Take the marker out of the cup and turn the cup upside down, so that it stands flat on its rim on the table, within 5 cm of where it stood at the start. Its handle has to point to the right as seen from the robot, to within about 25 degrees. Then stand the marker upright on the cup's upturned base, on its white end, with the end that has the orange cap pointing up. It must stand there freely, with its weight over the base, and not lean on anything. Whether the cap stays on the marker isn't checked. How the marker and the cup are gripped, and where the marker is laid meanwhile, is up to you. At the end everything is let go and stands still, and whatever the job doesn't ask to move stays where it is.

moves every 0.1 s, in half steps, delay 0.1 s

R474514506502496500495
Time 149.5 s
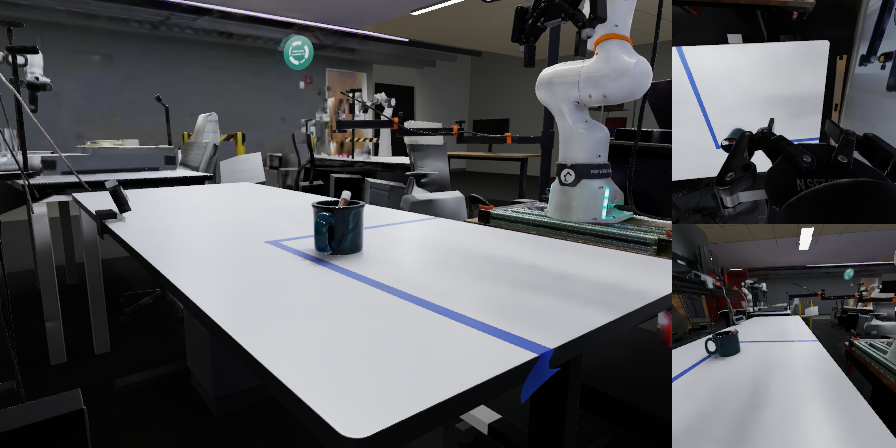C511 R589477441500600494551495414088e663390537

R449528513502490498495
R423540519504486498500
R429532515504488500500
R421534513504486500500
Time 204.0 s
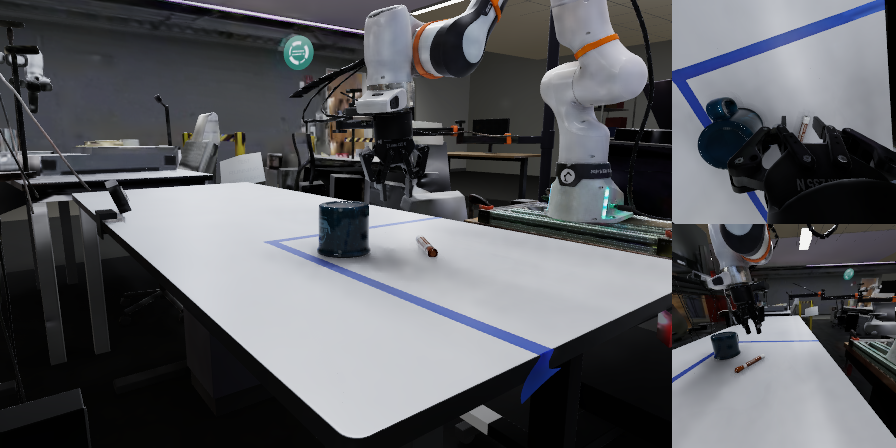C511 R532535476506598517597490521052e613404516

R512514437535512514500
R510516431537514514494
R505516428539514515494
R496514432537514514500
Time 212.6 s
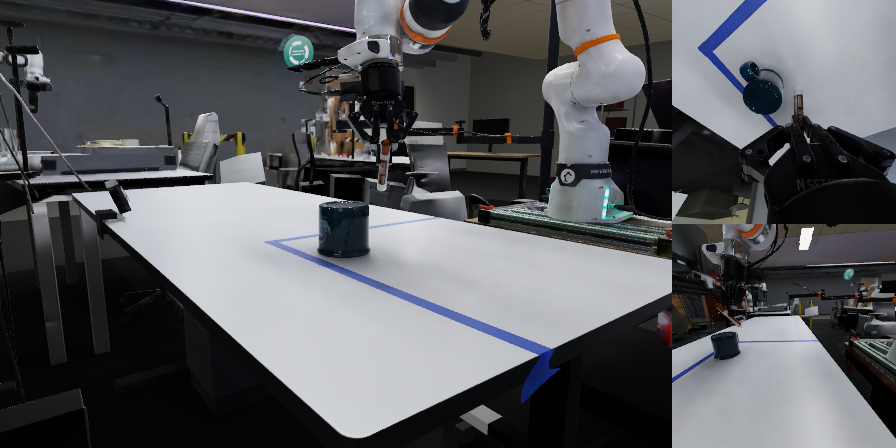C511 R521515462503594467600498503017e617400523

R433482486444500502490
R433486484448500501490
R447490483460498499490
R453494479460496497490
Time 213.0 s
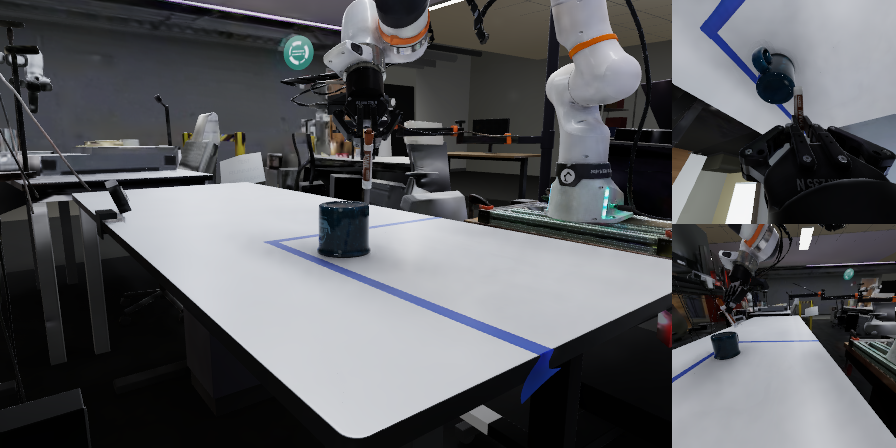C511 R513513463501583445600500502017e613401527

R459494475460496497490
R461494475460498499490
R461496481462498500490
R463496484464498500490
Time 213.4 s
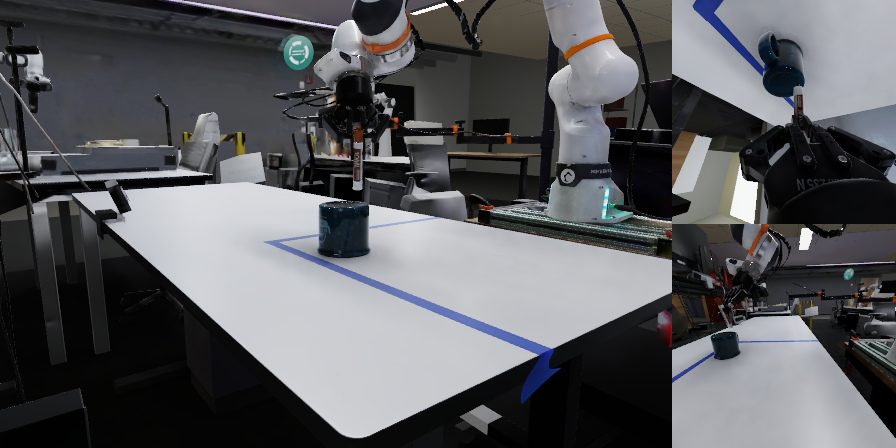C511 R509513462502571430600500503017e607405530

R465496484464498500490
R471496482472498500490
R473496484474498500490
R475494482476498500490
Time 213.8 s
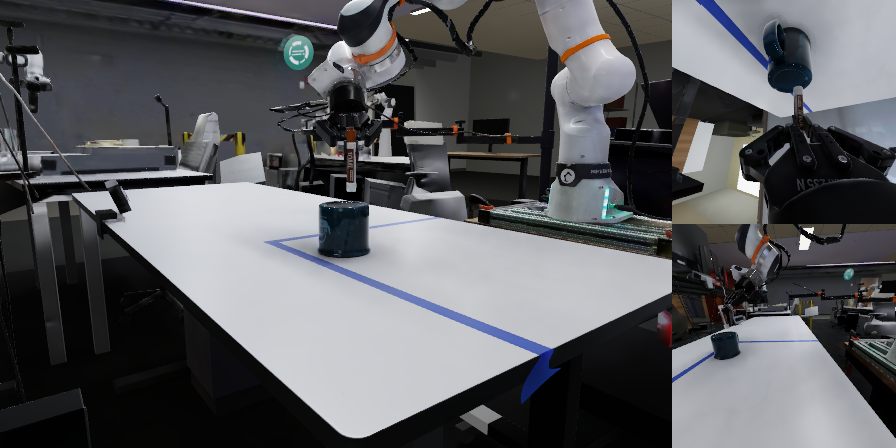C511 R507513462503563423600499503017e604407533

R479492483480498501490
R481492485486498501490
R485492487490500499490
R487492485492500499490
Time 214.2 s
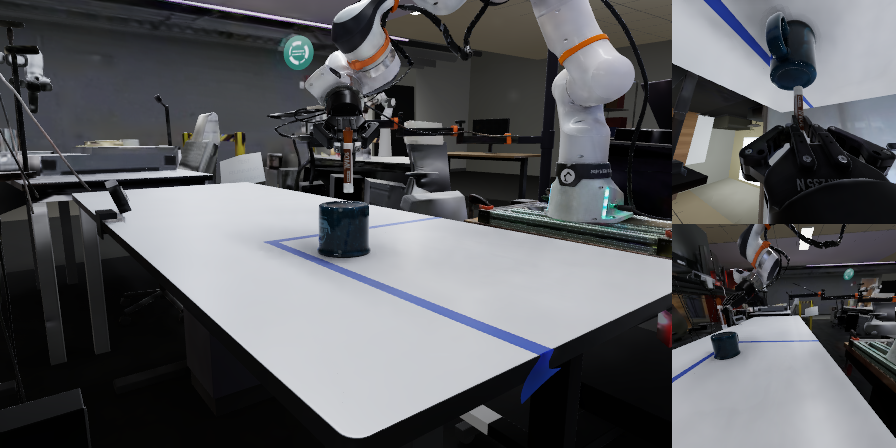C511 R506513461503560420600500503017e602409534

R489492487492500499490
R489492487492500499490
R489496491494500500490
R492500495
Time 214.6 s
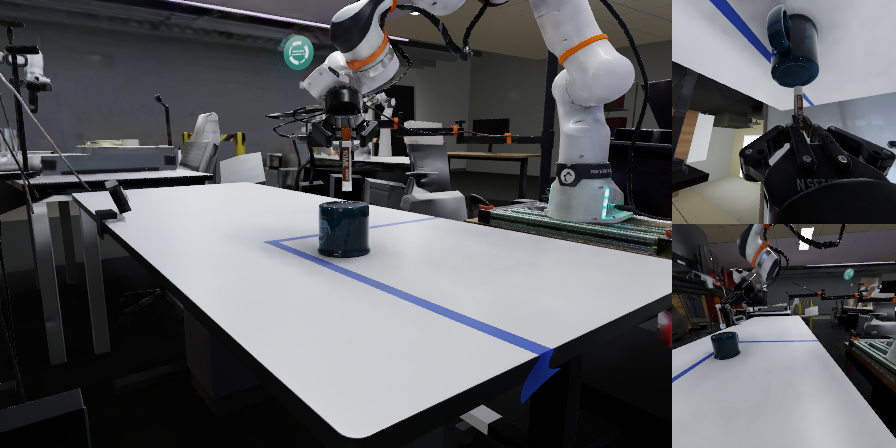C511 R505512460503558418600499503017e601410534

R496500498
hold
hold
hold
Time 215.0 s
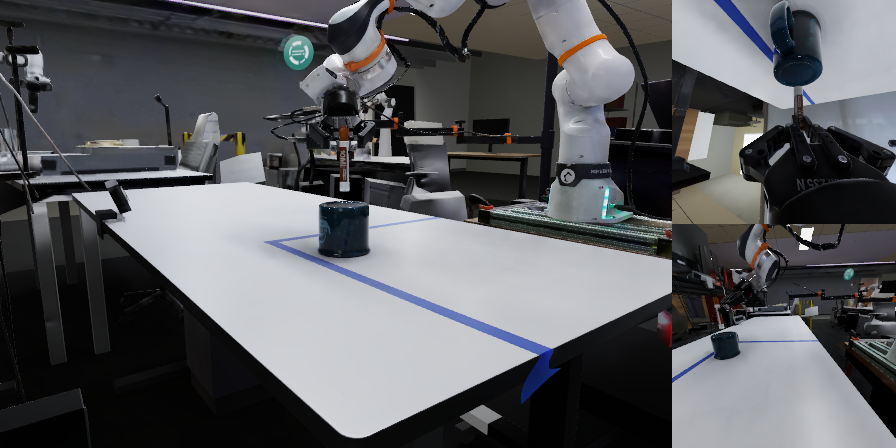C511 R504512460503557418600499503017e600411534

hold
R500510502
R500520504
R500528506
R498530506
R496524504
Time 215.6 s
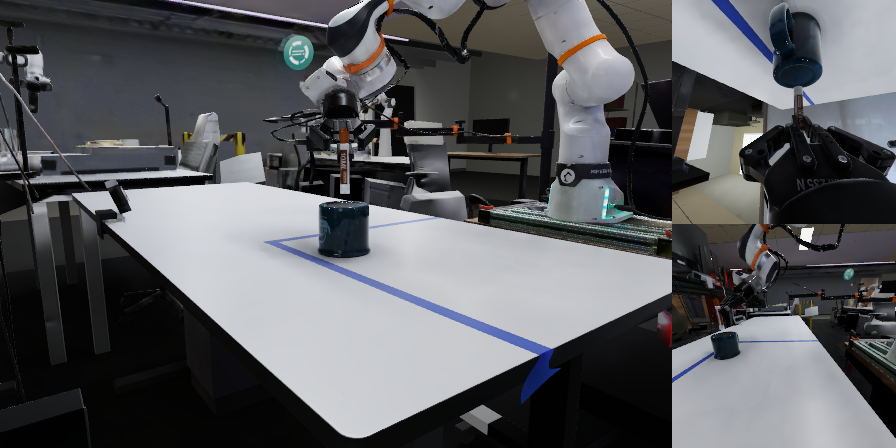C511 R504515460504556417600499504017e599411534

R496520502
R494520502
R494520502
R494522502
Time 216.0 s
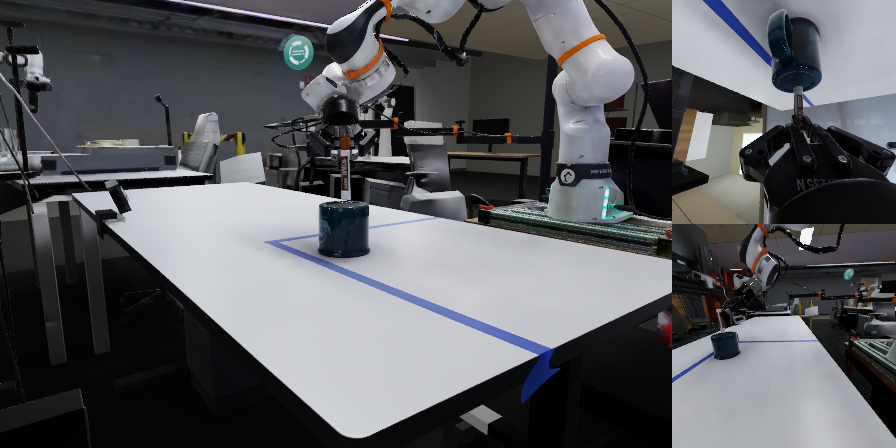C511 R505517460504556417600499504017e598412534

R492518501
R492514501
R492510501
R492508501
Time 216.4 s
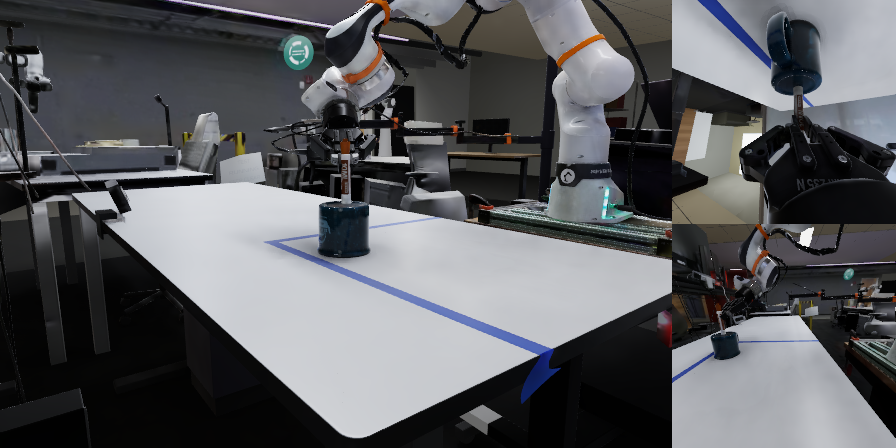C511 R505518460505556417600499505017e597413534

R492508501
R494508502
R496506500
R498506500
